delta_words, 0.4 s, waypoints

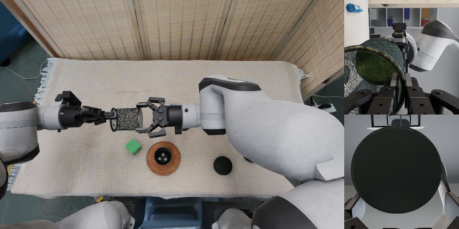R -127 605 233, -100 -2 -5, 5 -1 -100, 85. L -219 596 237, 100 4 5, 4 -100 1, 6. Camera 876, -1 93 37, 100 1 0

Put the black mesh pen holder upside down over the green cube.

R left 7 down 28 away 8 tipright 1 open 1 L up 2 tipaway 0 close 6
